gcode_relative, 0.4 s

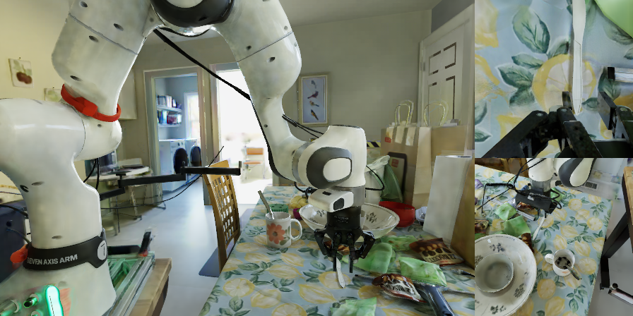R 575 106 42, 3 11 -99, 94 -33 0, 33. Camera 290 -489 380, 6 99 -10, 100 -6 -4

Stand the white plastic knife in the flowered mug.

G91 G1 X0.0 Y0.2 Z0.0 A0.0 B0.0 C0.0 S34.0
